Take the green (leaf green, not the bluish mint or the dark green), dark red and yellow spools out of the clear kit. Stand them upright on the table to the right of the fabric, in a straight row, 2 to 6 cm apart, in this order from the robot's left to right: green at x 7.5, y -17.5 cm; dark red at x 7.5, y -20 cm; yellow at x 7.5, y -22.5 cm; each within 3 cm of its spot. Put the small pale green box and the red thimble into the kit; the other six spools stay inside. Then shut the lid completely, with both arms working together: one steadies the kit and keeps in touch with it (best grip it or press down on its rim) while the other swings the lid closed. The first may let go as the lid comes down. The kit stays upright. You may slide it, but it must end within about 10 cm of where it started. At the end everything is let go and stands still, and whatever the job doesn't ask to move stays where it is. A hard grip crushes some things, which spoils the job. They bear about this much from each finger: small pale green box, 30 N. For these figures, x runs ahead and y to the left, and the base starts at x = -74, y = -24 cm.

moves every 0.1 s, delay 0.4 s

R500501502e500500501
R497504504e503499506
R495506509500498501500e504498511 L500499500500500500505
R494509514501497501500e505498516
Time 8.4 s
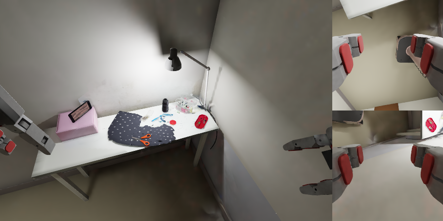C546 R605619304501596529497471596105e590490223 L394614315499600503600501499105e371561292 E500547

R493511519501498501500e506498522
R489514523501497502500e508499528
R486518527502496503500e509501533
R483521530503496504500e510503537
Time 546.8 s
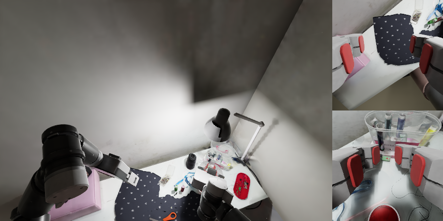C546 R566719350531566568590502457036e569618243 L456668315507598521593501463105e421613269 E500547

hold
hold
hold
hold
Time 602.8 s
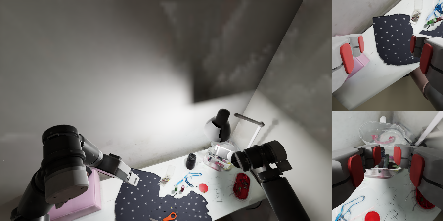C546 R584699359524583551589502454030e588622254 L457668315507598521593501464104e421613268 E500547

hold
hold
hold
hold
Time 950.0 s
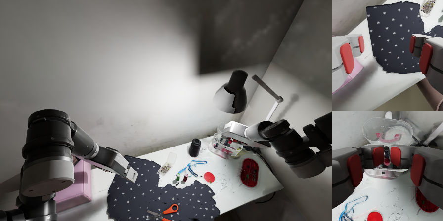C546 R585667360515585550590509458013e612537296 L459658313507598521593501464105e428608272 E500547

R501506500
R501506500
R500503500
R500503500
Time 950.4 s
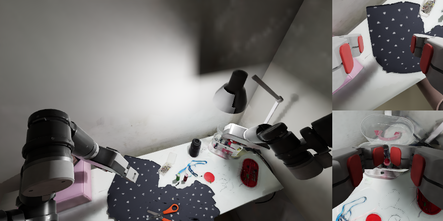C546 R585670360515585550590509458013e612540297 L459658313507598521593501464105e428608272 E500547

R500504500
R500505500
R500503500
R500503499
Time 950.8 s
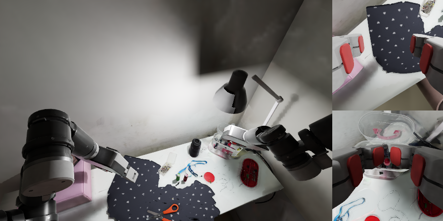C546 R586672361515585550590509458013e612541297 L459658313507598521593501464104e428608272 E500547

R500503499
R500503500
R500503500
R500502500
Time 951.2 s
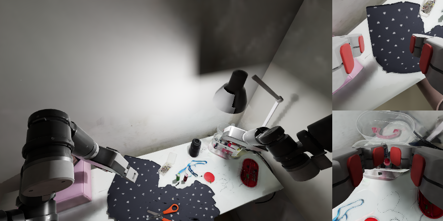C546 R586673361515585550590509458013e612543298 L459658313507598521593501464105e428608272 E500547

R500502500
R500502500
R500502500
R500502500
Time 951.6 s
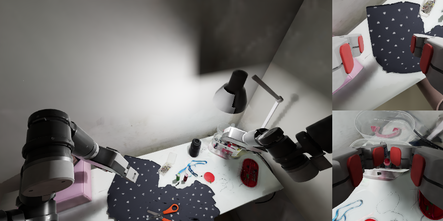C546 R586675361515585550590509458013e612544298 L459658313507598521593501464105e428608272 E500547

R500503500
R500502500
R499502499
R500502500
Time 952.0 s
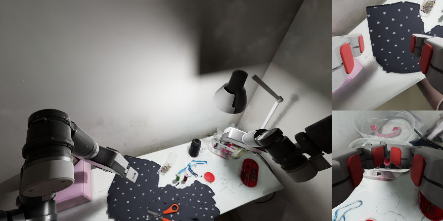C546 R586675361515585550590509458013e612544298 L459658313507598521593501464104e428608272 E500547

R500502500
R500502500
hold
hold
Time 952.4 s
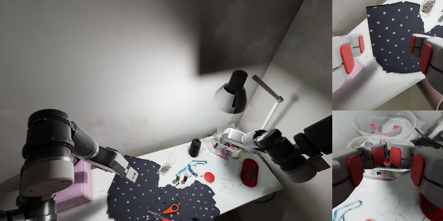C546 R586676361515585550590509458013e611545298 L459658313507598521593501464105e428608272 E500547

hold
hold
hold
hold
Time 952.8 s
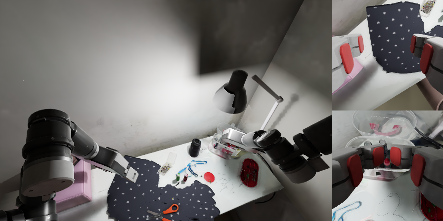C546 R586677361515585550590509458013e611546298 L459658313507598521593501464105e428608272 E500547

hold
hold
hold
hold
